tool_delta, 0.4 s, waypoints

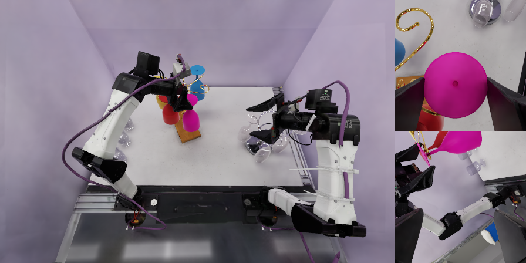R 190 470 321, -67 54 51, 26 81 -53, 90. L -39 497 447, 85 47 24, 30 -7 -95, 75. Camera 858, 0 86 51, 100 0 0

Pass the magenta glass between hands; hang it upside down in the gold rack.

R500500500500501500501 L497489503516500499488
